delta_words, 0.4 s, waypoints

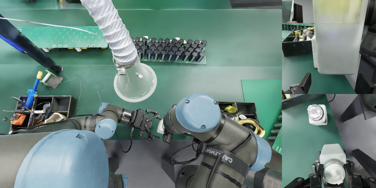R 112 579 61, 0 100 0, -33 0 -94, 42. L 109 728 63, 93 24 -27, -28 0 -96, 88. Camera 790, 0 95 32, 100 0 0

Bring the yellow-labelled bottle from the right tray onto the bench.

R left 4 down 88 away 2 tipaway 0 close 41 L right 0 close 1
